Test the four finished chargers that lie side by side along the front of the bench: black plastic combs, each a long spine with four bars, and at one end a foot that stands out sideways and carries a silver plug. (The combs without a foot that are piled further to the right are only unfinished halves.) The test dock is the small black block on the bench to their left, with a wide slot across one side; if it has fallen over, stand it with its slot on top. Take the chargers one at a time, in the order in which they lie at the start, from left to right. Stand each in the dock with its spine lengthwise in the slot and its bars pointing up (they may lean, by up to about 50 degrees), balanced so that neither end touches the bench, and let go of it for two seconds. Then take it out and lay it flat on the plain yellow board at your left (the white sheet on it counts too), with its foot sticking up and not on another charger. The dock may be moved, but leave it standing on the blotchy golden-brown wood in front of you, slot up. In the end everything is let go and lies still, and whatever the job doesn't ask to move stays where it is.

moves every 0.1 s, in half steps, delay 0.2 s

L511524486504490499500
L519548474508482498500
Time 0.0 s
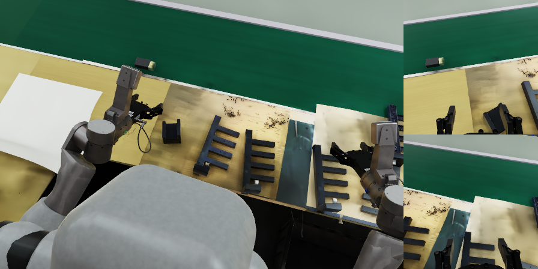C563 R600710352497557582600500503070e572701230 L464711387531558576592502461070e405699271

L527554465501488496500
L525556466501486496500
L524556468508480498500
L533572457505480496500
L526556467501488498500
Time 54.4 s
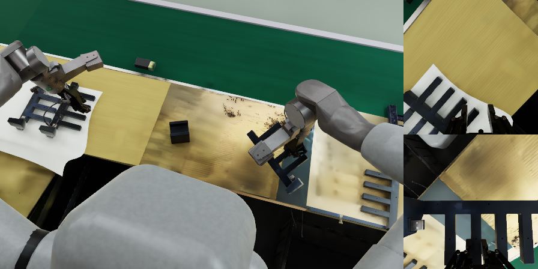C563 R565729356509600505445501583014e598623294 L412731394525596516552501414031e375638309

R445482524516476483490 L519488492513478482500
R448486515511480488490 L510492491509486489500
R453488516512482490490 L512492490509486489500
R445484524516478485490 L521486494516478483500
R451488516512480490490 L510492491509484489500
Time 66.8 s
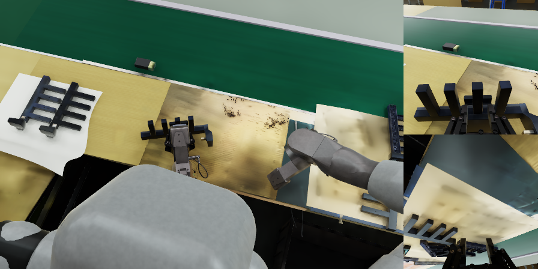C563 R598735348548586519464499593031e607632284 L483736377487535593599502514031e431706267

R573512485498534513500e513500482 L498498509502500499475
R572512483498534513500e511498482 L501498502500500500485
R575506486499534511500 L501498502500500500494
R568506489501532510500 L498470509500500500494
R561510486500528513500 L498440515500500500494
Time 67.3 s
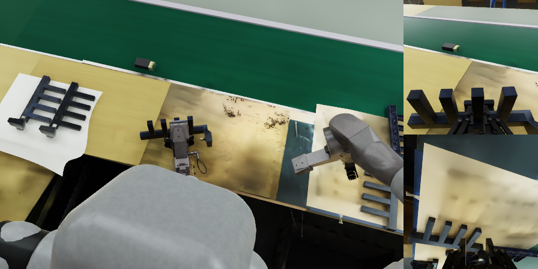C563 R615738344539592503493499600031e611633278 L483738381486534593599502514014e432706270

R541508490500518508500 L498440515
R541506490502518506500 L487452514495510497490
R540510488500522508500 L475460514482520497490
R547508488500522508500 L461464516480524497490
R538508489500518506500 L460478512479528500490
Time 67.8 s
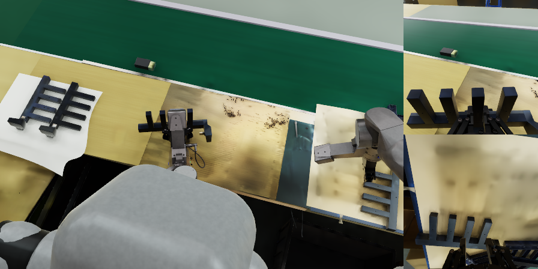C563 R626739342531595497514499599031e613635275 L482729383492540591600503508014e428705271

R530506489499514504500 L457488508478528502490
R522506491499510504500 L457486508480528502490
R517506493501508502500e497494505 L459488510478528504490
R515506494501506502500e497492505 L457490510479526506490
R513500496498504501500 L458484514481526508490
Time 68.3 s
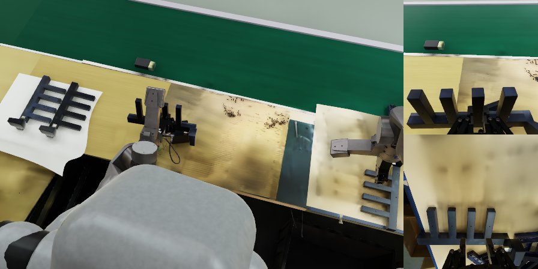C563 R634740340525597494527499596031e613636274 L474728384515560579598501481014e412701275

R511498501 L458486512479528508490e429454558
R504500501500502500500 L458488514480528510490e422440569
R504502499 L451492518483528513490
R501502498 L456496515482528516490
R501502498 L458500512480528516490
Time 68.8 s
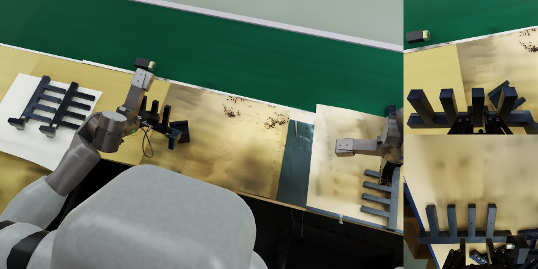C563 R636740339524597493530499596031e613636275 L465727385529576558589500455014e396691287

R501502498 L460500512482528516490e442398573
R501502498500502500500 L454502513482528518490e448390571
L450504515483528522490
Re496492507 L454506513485528521490
Re496492507 L460506512485528519490
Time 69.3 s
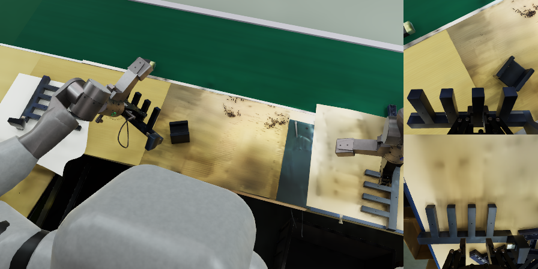C563 R636740339524597493530499595031e613636275 L456729386531589534574500433014e384670303

R503496503 L458508512485528521490e503424553
L458506514488528522490e511432551
L456508513488530524490
L462510511488530522490
L464512511488528522490
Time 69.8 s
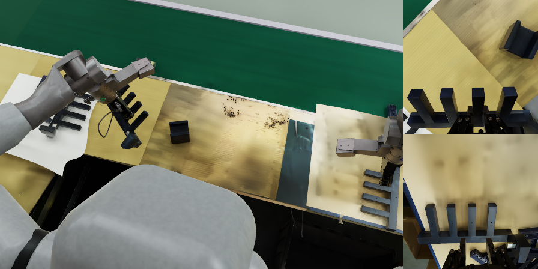C563 R637741339524597493531499595031e613635275 L446732388520597514553501415014e384653316

L462514511490528524490
L463516509493530525490
L462518507493530525490
L462520507493530525490
L463520509495528526490
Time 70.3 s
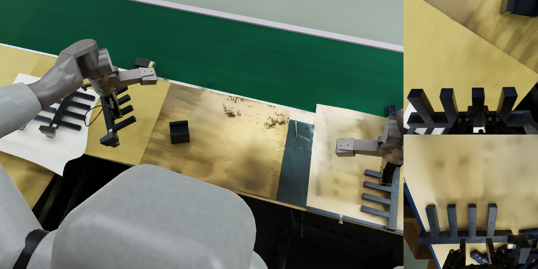C563 R637741339524597493531499595031e613635275 L437736389501600501528501404014e390645325

L464520506497528526490
L468520505497528524490e527476521
L470518505497524520490e525476520
L471510508501520518490
L483504505501510510490
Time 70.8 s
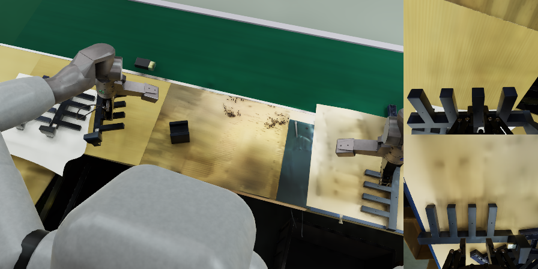C563 R637741339524597493531499595031e613635275 L428742390480598499503500400014e397642330

L492506502500508508490
L490506503500510508490
L488508501500510508490
L488506501500510508490e513482509
L490508501500510508490e515480510
